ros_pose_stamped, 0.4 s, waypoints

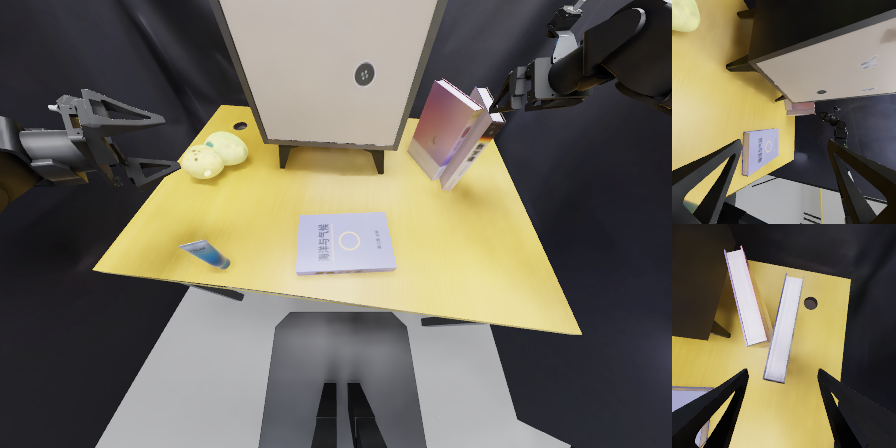R 642 -358 265, 55 3 -83, 8 -100 2, 78. L 506 326 272, 56 -75 -34, 0 -41 91, 99. Base. Camera 221 24 491, 50 0 -87, 0 -100 0
right_pose: {position: {x: 0.6420, y: -0.3578, z: 0.2655}, orientation: {x: -0.957, y: -0.039, z: -0.288, w: 0.003}}
right_gripper: {position: 0.0783}
left_pose: {position: {x: 0.5064, y: 0.3262, z: 0.2715}, orientation: {x: 0.801, y: 0.160, z: 0.248, w: 0.520}}
left_gripper: {position: 0.0990}
base: {forward: 0.0000, left: 0.0000, turn_left: 0.000}

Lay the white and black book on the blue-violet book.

right_pose: {position: {x: 0.6567, y: -0.3571, z: 0.2315}, orientation: {x: -0.960, y: -0.039, z: -0.278, w: 0.004}}
right_gripper: {position: 0.0778}
left_pose: {position: {x: 0.5065, y: 0.3263, z: 0.2718}, orientation: {x: 0.802, y: 0.161, z: 0.248, w: 0.520}}
